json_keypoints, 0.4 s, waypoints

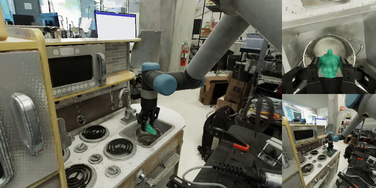R 682 -178 29, -1 0 -100, -11 -99 0, 40. Camera 225 394 466, 62 -70 -35, -74 -67 3
{"arm": {"points": [682.2, -178.2, 148.7, 685.0, -147.8, 28.8, 678.2, -207.7, 28.6]}}

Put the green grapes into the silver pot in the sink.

{"arm": {"points": [682.4, -178.6, 117.4, 685.0, -154.8, -2.6, 679.7, -202.3, -2.6]}}
